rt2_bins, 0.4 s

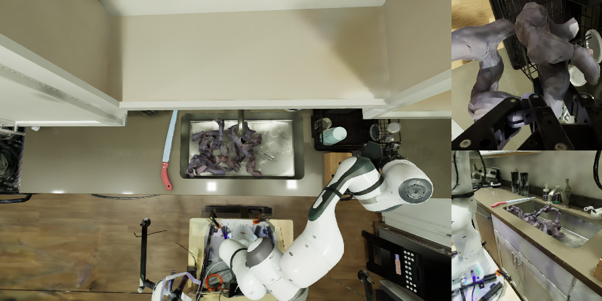R 517 -528 321, 37 -37 -85, 88 -16 45, 27. Camera 420 54 1150, 9 6 -99, 5 -100 -6

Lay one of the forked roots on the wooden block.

0 128 128 107 128 128 128 255
